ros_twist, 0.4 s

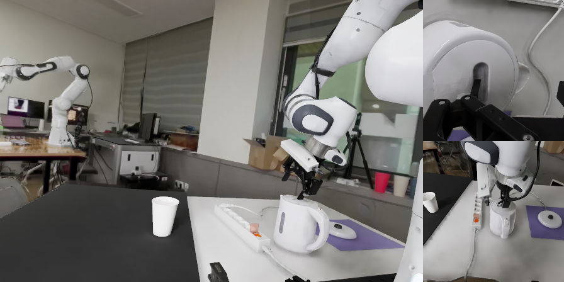R 519 -148 185, 45 7 -89, 87 17 46, 88. Camera -154 377 364, 96 -29 -5, -28 -95 12

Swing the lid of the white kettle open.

twist: {linear: {x: 0.004, y: 0.001, z: -0.003}, angular: {x: 0.00, y: 0.00, z: 0.00}}
gripper: {position: 0.088}
